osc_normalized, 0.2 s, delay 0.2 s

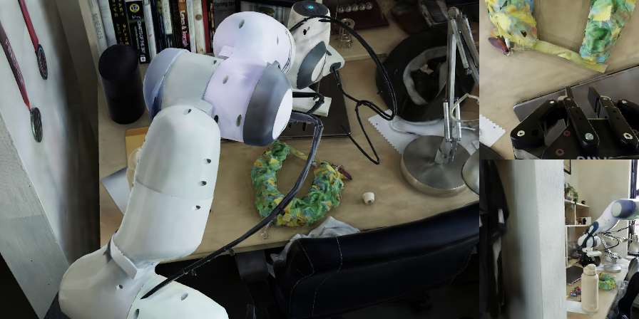R 686 -86 76, 1 1 -100, 1 100 1, 30. Camera -338 -253 1175, 61 19 -77, 28 -96 -1

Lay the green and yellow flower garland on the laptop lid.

[-0.236, -0.182, 0.022, 0.004, 0.005, -0.046, -1.00]
